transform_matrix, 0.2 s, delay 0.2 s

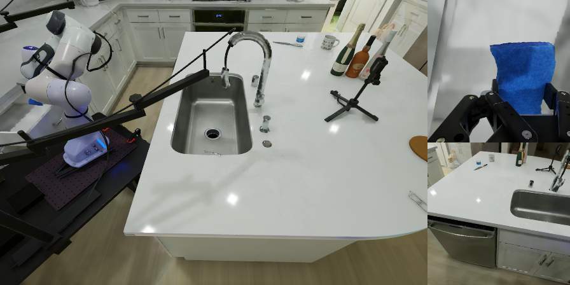R 16 637 -54, -36 25 -90, -69 58 44, 58. Camera -209 -915 705, 55 37 -75, 56 -83 0
matrix: -0.635 -0.686 -0.356 0.016 -0.772 0.583 0.254 0.637 0.034 0.436 -0.899 -0.054; gripper: 0.058

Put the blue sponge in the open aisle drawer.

matrix: -0.458 -0.826 -0.329 -0.038 -0.889 0.432 0.154 0.695 0.015 0.363 -0.932 -0.140; gripper: 0.018
